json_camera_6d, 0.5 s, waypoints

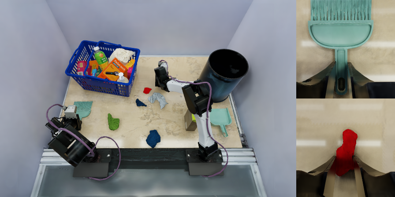R 88 -115 1160, -1 -32 95, 100 -1 1, 33. L -428 142 1014, -1 -41 91, 100 0 1, 21. Camera 978, 1 -48 -88
{"right": {"position": [0.088, -0.115, 1.160], "rotation": [-0.002, -0.946, -0.324, 1.000, -0.006, 0.012], "gripper": 0.033}, "left": {"position": [-0.428, 0.142, 1.014], "rotation": [0.003, -0.914, -0.405, 1.000, -0.002, 0.012], "gripper": 0.021}}

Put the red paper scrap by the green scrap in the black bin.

{"right": {"position": [0.093, -0.117, 1.138], "rotation": [-0.005, -0.949, -0.314, 1.000, -0.007, 0.005], "gripper": 0.027}, "left": {"position": [-0.428, 0.141, 1.014], "rotation": [0.003, -0.914, -0.406, 1.000, -0.002, 0.013], "gripper": 0.000}}
